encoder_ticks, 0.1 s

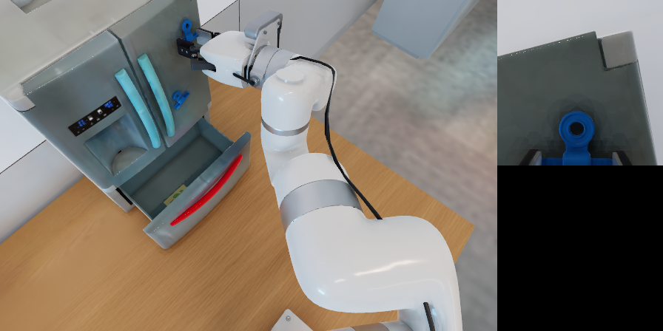R joints -26 1 -14 76 90 48 -87, 574 -299 490, 97 15 -17, 11 -96 -25, 49. Camera 158 -2 952, 29 -33 -90, -74 -68 1
1748,2060,1889,2911,3077,2598,1055,49

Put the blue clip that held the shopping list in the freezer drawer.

1740,2072,1883,2972,2907,2632,1201,6
